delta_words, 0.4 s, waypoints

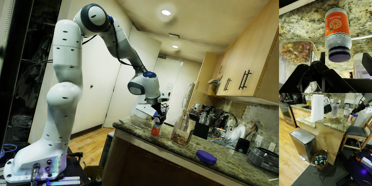R 186 221 950, 43 76 49, -74 -2 67, 66. Camera 330, 3 8 100, 96 -29 0

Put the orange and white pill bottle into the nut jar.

R right 9 down 2 near 1 cw 1 tipright 2 close 1
